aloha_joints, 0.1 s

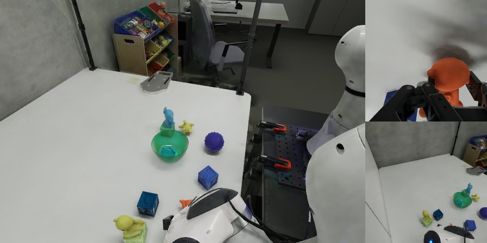R joints 84 62 -36 -111 11 141 116, 412 283 26, 13 -55 -83, 93 35 -8, 47. Camera 347 554 663, 22 -73 -65, -96 -29 0
[1.468, 1.080, -0.620, -1.945, 0.195, 2.457, 2.031, 0.53]

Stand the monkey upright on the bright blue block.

[1.517, 0.991, -0.676, -2.000, 0.152, 2.403, 2.024, 0.08]
